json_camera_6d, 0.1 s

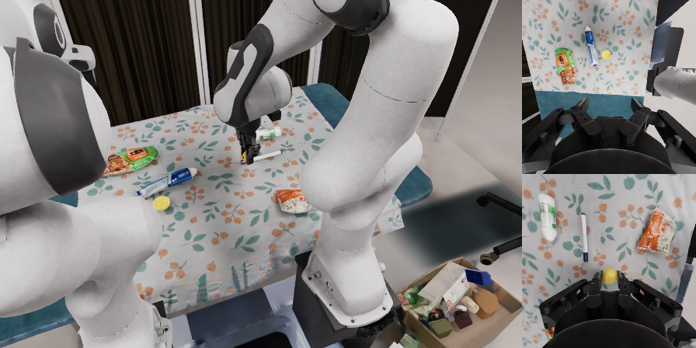R -39 -55 1079, -1 72 70, 40 64 -65, 28. L -399 -79 817, 0 73 69, 38 63 -67, 85. Camera 811, 0 -73 -69
{"right": {"position": [-0.039, -0.055, 1.079], "rotation": [0.916, -0.273, 0.295, 0.402, 0.641, -0.654], "gripper": 0.028}, "left": {"position": [-0.399, -0.079, 0.817], "rotation": [0.924, -0.266, 0.276, 0.383, 0.632, -0.673], "gripper": 0.085}}

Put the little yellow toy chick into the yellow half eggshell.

{"right": {"position": [-0.075, -0.046, 1.065], "rotation": [0.929, -0.256, 0.269, 0.371, 0.641, -0.672], "gripper": 0.000}, "left": {"position": [-0.399, -0.079, 0.817], "rotation": [0.924, -0.266, 0.276, 0.383, 0.632, -0.673], "gripper": 0.085}}
